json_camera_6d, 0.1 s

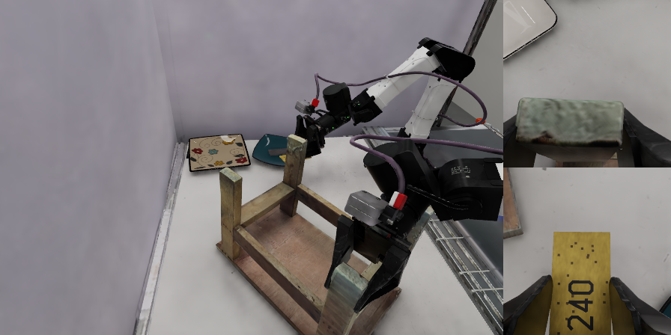R 132 -44 906, -85 52 -11, -43 -56 71, 37. L 138 184 438, -69 65 -32, -68 -43 59, 48. Camera 644, 0 -79 -61
{"right": {"position": [0.132, -0.044, 0.906], "rotation": [-0.308, -0.644, -0.700, -0.433, -0.561, 0.706], "gripper": 0.037}, "left": {"position": [0.138, 0.184, 0.438], "rotation": [-0.248, -0.625, -0.740, -0.679, -0.433, 0.593], "gripper": 0.048}}

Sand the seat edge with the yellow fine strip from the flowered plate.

{"right": {"position": [0.066, -0.075, 0.947], "rotation": [-0.381, -0.641, -0.667, -0.345, -0.571, 0.745], "gripper": 0.000}, "left": {"position": [0.138, 0.184, 0.438], "rotation": [-0.250, -0.626, -0.739, -0.678, -0.431, 0.595], "gripper": 0.005}}
